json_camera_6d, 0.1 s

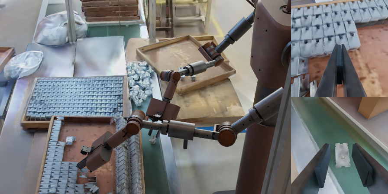R 39 172 1941, -35 92 -14, -88 -28 39, 32. L -249 263 1611, -71 53 47, 11 -57 82, 0. Camera 1312, 0 -81 -59
{"right": {"position": [0.039, 0.172, 1.941], "rotation": [-0.318, -0.263, -0.911, -0.879, -0.278, 0.387], "gripper": 0.032}, "left": {"position": [-0.249, 0.263, 1.611], "rotation": [-0.699, -0.628, -0.341, 0.113, -0.568, 0.815], "gripper": 0.000}}

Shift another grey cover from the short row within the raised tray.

{"right": {"position": [0.038, 0.172, 1.943], "rotation": [-0.323, -0.265, -0.908, -0.877, -0.276, 0.393], "gripper": 0.031}, "left": {"position": [-0.246, 0.266, 1.614], "rotation": [-0.700, -0.627, -0.343, 0.109, -0.568, 0.815], "gripper": 0.000}}
